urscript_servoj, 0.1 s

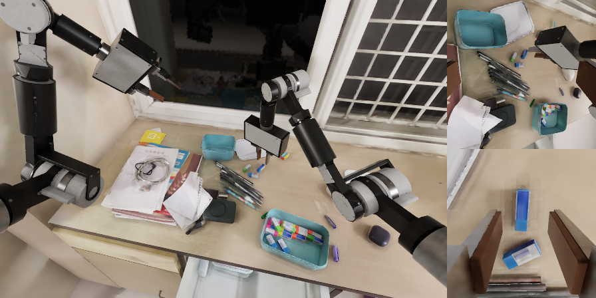R joints 163 -104 -109 -48 8 117 65, 676 -147 62, 10 -8 -99, -66 -75 -1, 29. L joints -150 -99 109 -99 -48 111 -52, 667 151 340, 26 -66 -70, -22 -75 63, 74. Torso joints 474. Base. Camera 134 2 629, 72 0 -69, 0 -100 0
servoj([2.8510, -1.8175, -1.8946, -0.8389, 0.1423, 2.0429, 1.1280]) # right
rq_move(154) # right
servoj([-2.6252, -1.7336, 1.9102, -1.7223, -0.8402, 1.9460, -0.9082]) # left
rq_move(0) # left
set_torso([0.474])
set_base([0.000, 0.000, 0.0000])

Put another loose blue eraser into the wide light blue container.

servoj([2.8583, -1.8264, -1.8909, -0.8134, 0.1243, 2.0373, 1.1502]) # right
rq_move(153) # right
set_base([0.000, 0.000, -0.0001])
